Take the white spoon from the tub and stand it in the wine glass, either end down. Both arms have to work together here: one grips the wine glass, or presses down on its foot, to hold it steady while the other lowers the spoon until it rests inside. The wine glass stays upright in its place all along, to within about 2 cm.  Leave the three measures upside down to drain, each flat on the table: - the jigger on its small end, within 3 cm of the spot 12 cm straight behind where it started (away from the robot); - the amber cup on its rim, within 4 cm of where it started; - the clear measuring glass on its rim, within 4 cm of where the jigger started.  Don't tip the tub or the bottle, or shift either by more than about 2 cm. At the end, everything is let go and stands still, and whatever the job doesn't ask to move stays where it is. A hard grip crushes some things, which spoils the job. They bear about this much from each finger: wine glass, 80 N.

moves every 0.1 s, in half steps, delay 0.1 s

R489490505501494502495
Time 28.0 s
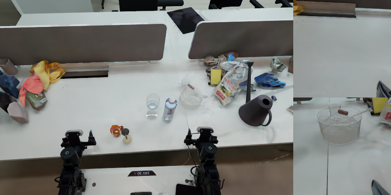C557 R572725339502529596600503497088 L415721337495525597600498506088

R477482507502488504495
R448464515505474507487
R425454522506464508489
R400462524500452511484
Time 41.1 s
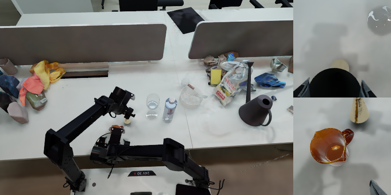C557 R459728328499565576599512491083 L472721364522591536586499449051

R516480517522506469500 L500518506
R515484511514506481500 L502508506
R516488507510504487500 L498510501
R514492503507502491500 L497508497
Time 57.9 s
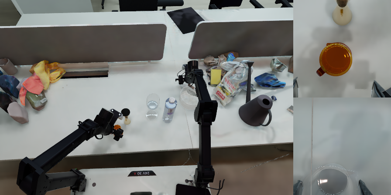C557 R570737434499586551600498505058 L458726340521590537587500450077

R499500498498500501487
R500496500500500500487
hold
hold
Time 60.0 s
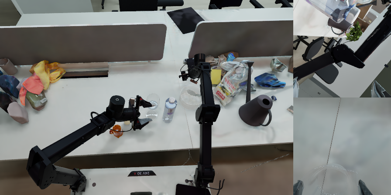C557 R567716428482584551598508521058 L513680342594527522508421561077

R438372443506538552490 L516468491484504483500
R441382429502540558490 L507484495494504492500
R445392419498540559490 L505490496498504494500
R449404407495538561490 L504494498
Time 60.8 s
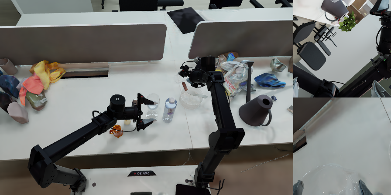C557 R548678391455565562568569476058 L515676341596522519504426567077

R449460372480518567490 L502496499
R450476369477514566490
R454488367475510564490
R461502373472508563490
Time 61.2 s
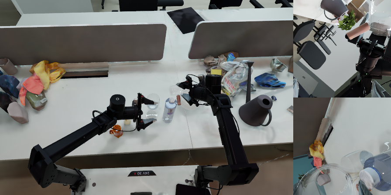C557 R540674364438552560532585459058 L515676341596521518504426567077

R463508379472506559490
R469512404475504549490
R476512426479500539490
R487508464488500522490
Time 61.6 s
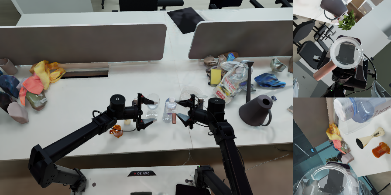C557 R535677343426539555503584445058 L515676341596521518504426567077

R494500490495500509490
R497498503
R498500505
R498500505
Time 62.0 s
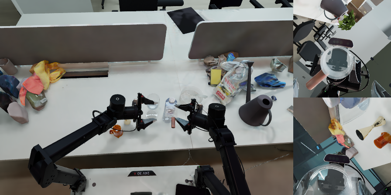C557 R534677341425537554500582443058 L515676341596521518504426567077

R498500505
R500502504
hold
hold
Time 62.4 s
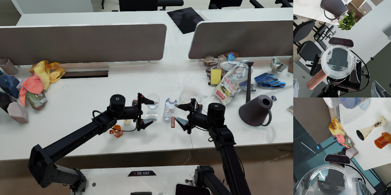C557 R534677342425537555500583444058 L515676341596521518504426567077

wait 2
L504500500
L512502502
L526504505
L536506509
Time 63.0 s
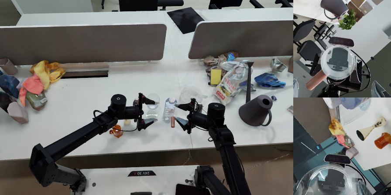C557 R534677342425537555500582443058 L517676341596521517504426567077

L541508511500500500500
L542508513
L532506510
L525504507
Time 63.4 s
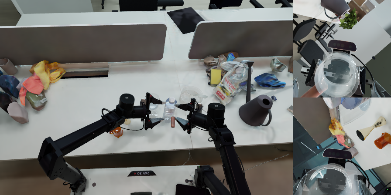C557 R534677342425537555500582443058 L525678342596521516505426567077

L513502505500498500484
L505500507500498500484
L500500504500498500465
L499500503500498500472
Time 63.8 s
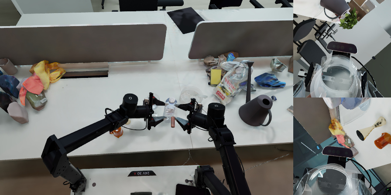C557 R534677342425537555500582443058 L528678343596521516505426567049

L499500503500498500485
L499500503501500502486
L499500503501500502486
hold
hold
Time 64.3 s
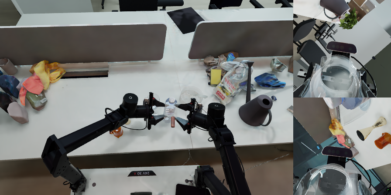C557 R534677342425537555500583444058 L528678343596521516505426567049

hold
R502500499500498500520
R504500498500498500520
R513494488498498501513 L498502501
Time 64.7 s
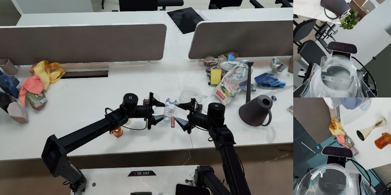C557 R534677342425537555500583444070 L528678343596522516506426567049

R525490481 L496498502
R539488480494502500500 L483504505503498501490
R549488482489504500500 L473510509
R559500512471514499484 L465540510512494519490
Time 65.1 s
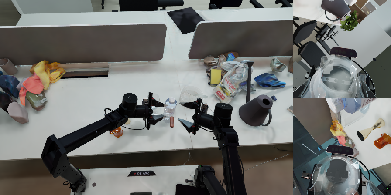C557 R540674340426538556498582443077 L526680344596523517506426567049

R564514541459522500484 L462566507523490534490
R573542574444534499478 L454606499536490561490
R582560589435542499486 L449632491544492581490
R591570595432546498484 L430640477548504595490
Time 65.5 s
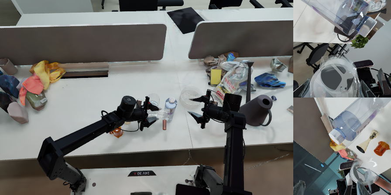C557 R556679354438557554485560421049 L517697345582549530529420553049

R594572591431548496490 L412636471546514602490
R598572585437546494495 L398618468543524604490
R600574580441546492500 L389604466539532605490
R599576574446546490500 L386586465529538603490
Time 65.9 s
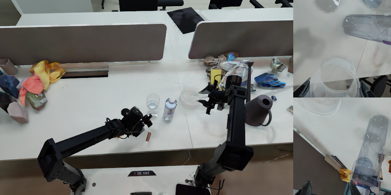C557 R574692374456579543463528411039 L500720339543581539580445525049

R600580569448544489500 L385576467523542599490
R595580558454542489500 L404568477516536580490
R589582548459538489500 L421564483510528565490
R566564529468530491500 L451554492505516539490
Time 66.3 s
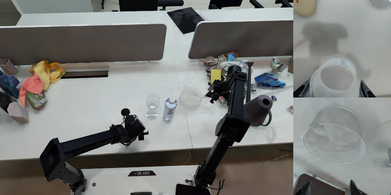C557 R593708390472592529443509418039 L483732334509590542600491499049

R548548513475522493500 L470548495503508523490
R523522497486514497500 L487532499502502510490
R509506490491508499500 L491522504504500505490
R502500488494504500500 L493514503
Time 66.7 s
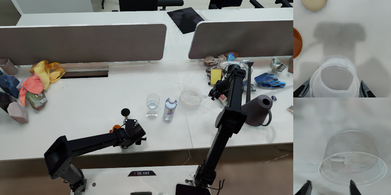C557 R598714393478595523437504423039 L481738333504590543600498495049

R502500488494504500500 L490510502
R502502488494504500500 L489506500
R502502488 L489504500500498506490
R501502491 L489504500500498506490
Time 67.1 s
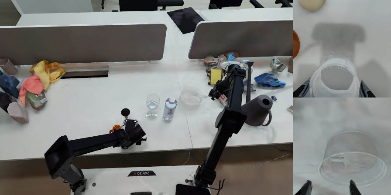C557 R599714392478595522436503423039 L481739333504590543600498495049

R500500496 L489504500
L491502499
L493502499
L495502498
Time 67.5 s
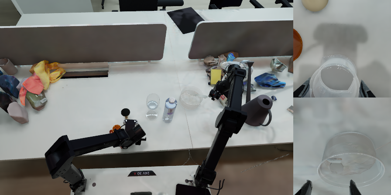C557 R599714391478595521435502424039 L480739333502590543600500495049

hold
hold
hold
R498506501 L499500498500500500529
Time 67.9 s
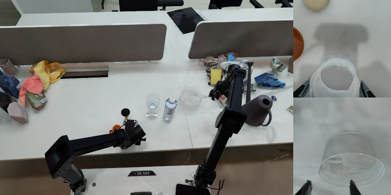C557 R599714391478595521435502424039 L479739333501590543600501495049

R497514503 L499498498500500500529
R492528508 L501484491500500500520
R490536513 L501470487
R489540515 L501450480
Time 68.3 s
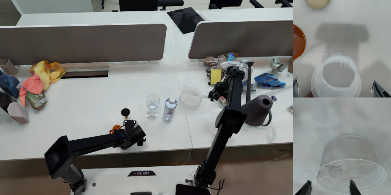C557 R598718391478595520435500424039 L479738332501590543600502495077

R486542519 L499440477
R489536515 L497450477
R491528515 L497464482
R494514511504498498495 L498482490
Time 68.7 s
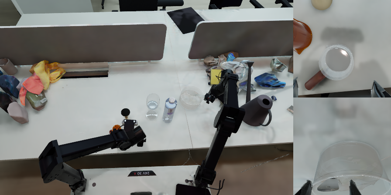C557 R595727393478595520435500424039 L479729328501590544600501495077

R499504507504500498495 L501490497
R499500503502500499472 L500496500
R501498502502500499474 L501496502
R501498502502500499487 L503496501
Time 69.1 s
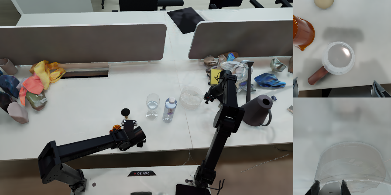C557 R595728394478595520435501424021 L479727327501590543600502495077

R499496503502500499489 L503496501
R499498503503500501489
R500498500503498501489
hold
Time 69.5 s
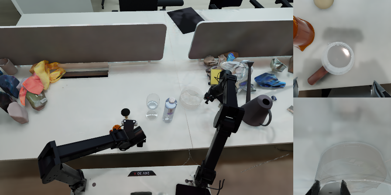C557 R595728394478595521435502424021 L479727327501590544600501495077

hold
hold
R500488500 L511502511506502498493
R502478499 L523504523511504495493
R499454498501496497490 L551506550525510492482
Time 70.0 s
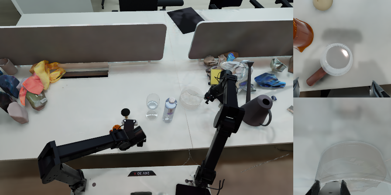C557 R595726395478595522436503424021 L481727329503589546600499495071

R497438497502494495490 L571508568536516492486
R474422504508478482490 L586506584546518490479
R451412512512464471490 L592502588549518488485
R413406514518444460490 L583502585550516490485
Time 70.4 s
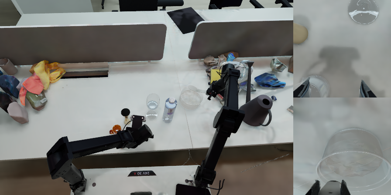C557 R593714396483595525443511419021 L493728341512577563599496486047

R396410510519434451490 L568500580551514492491
R390412502519430447490 L549500573550510495500
R389414494520428444490 L538500566548506495500
R394412483523432445490 L528498553545502494500
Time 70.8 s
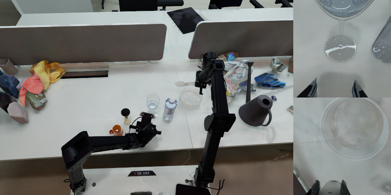C557 R570696398497594535489534407021 L505730355520554582597498477036

R398408479525434446490 L524494542545502494500
R401402474528438447490 L517490530544498491500
R404402470530440447490 L514488523541496490500
R402406460530442447490 L505490513534494488500
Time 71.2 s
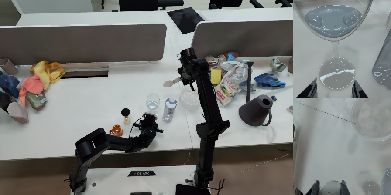C557 R548677394507585552541545421021 L508731363521530593597502478036

R402410456532444446490 L502492504526494489500
R400428446530444440490 L500494500516496491500
R398442440529442434490 L498496501509498496500
R406466439526448431490
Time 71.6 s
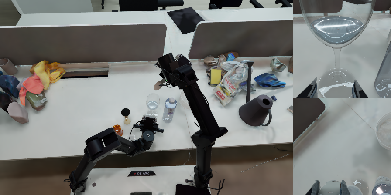C557 R523661381508569572586532460021 L508730364518515597598499482036

R418484443523456430490
R447494459518472445490
R468496474514482462490
R491492493509494481490
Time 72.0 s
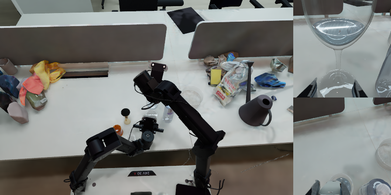C557 R510661370510558581599502486021 L508730364518514597598500482036

R502490504508502492490
R502492506506504498490
R502496506
R500496504
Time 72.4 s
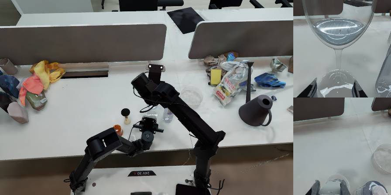C557 R510660370511557582599499487021 L508730364518514597598500482036

R500496504
R500498504
hold
hold
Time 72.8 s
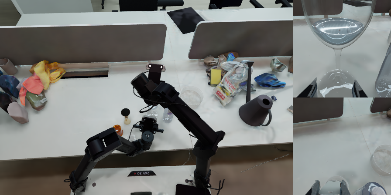C557 R510660370512555582599499486021 L508730364518514597598500482036

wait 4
L502500506
L503500512
L508500525
L509502537
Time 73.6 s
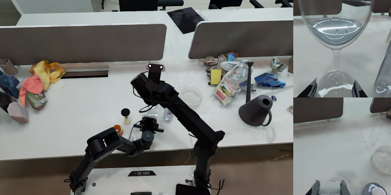C557 R510660370512555582599499486021 L509730366519514597598499481036

L510506546
L511506547
L508506540
L508504529500500500500
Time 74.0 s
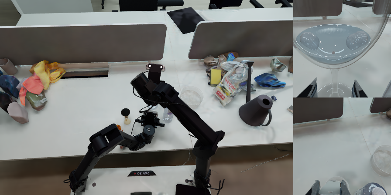C557 R510660370512555582599499486021 L511731375518514597598499482036

L504502516500500500488
L502500506498502501488
L503500501498500501470
L502498499500500500475
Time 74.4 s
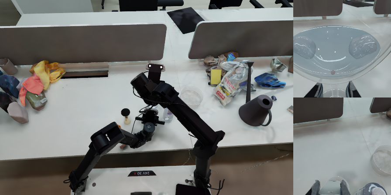C557 R510660370513555582599499486021 L511732376518514597598499482019

L500496500499500498487
L500496500499500498487
L500496500500500500487
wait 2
R500504500497498499490
R500506500494498500490
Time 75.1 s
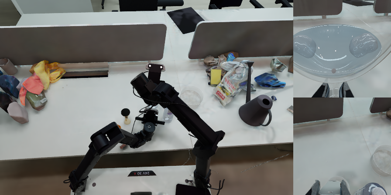C557 R510660371513555582599499486021 L511732376518515597598500482013

R497518499489498500490
R496528495487496499490
R496542495489498500490
R496550495494498500490
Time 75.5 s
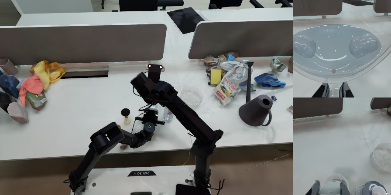C557 R510664371513559580599496486021 L511732376518515597598500481013

R496552495500498504490
R496550495507498506490
R492550492513498505490
R492548490517498504490
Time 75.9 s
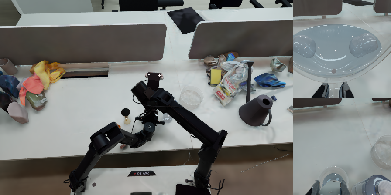C557 R510677370514560579599495487021 L511732376518515597598500481013

R493538488521500504490
R495534487523500503490
R495528489520500502490
R497522493516500502490
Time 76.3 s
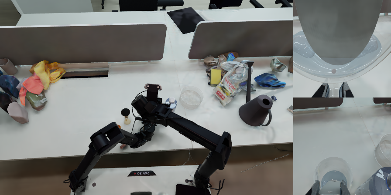C557 R510689366513550586599496487021 L511732376518515597598500481013

R498512496510502503490
R497508499505500502490
R499506498
R499506498
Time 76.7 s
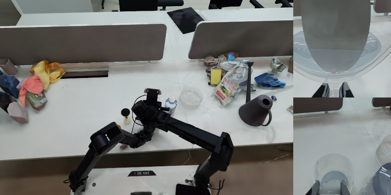C557 R509691366514545588599497486021 L511732376518515597598500481013

R499506498
R498504496
R498504496
R498504496
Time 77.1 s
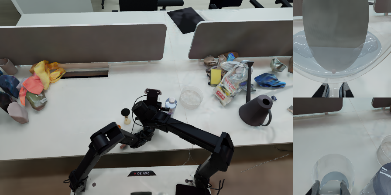C557 R510691366514545588599498486021 L511732376518515597598500481013

R498504496
R498504496
R497504497
R497504499
R499504498
R497504499
R497504499
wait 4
R499502498500500500526
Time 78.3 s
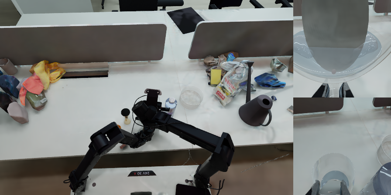C557 R510691366513545588599498486021 L511732376518515597598500481013

R498500496500500500526
R498488486503502501517
R498474475505504502500
R503458460506506504500
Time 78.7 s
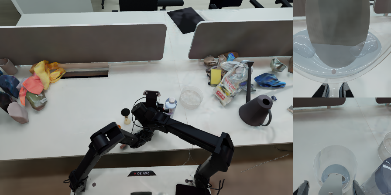C557 R508693362511549586599495490045 L511732376519515597598499481013

R513444452508510508500
R544446471504516516500
R574454496500520522500
R608464527498524533500 L500500494500500500529
